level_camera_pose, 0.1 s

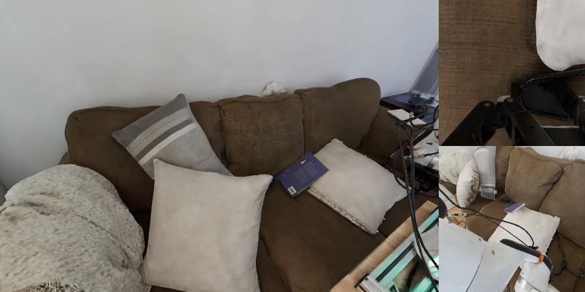R 1108 815 833, 6 100 3, -50 0 86, 50. Camera 859, 3 57 82, 100 -5 0
R777704458506600503450500586050

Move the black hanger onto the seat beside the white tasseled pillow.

R777703459506600503450501586010
